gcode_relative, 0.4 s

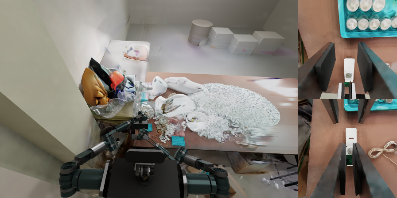R 454 65 38, 46 2 -89, 3 -100 0, 7. L 511 68 29, -13 0 -99, 4 -100 0, 26. Camera -123 -5 1278, 66 0 -75, 3 -100 3

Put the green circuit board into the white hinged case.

T1 G91 G1 X-0.7 Y3.4 Z0.2 A2.6 B-0.7 C-3.8 S2.6
T2 G91 G1 X0.0 Y0.0 Z0.0 A0.0 B0.0 C0.0 S24.7
